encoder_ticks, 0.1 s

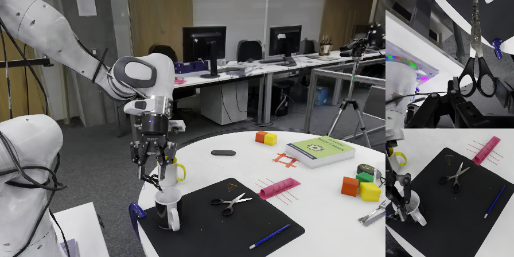R joints 128 38 -110 -149 13 109 132, 302 15 229, -33 -44 -83, 74 -67 7, 50. Camera 123 -586 615, 42 82 -37, 88 -47 -3
3508,2483,793,348,2190,3286,3549,50

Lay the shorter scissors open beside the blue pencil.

3505,2482,792,355,2197,3290,3556,10
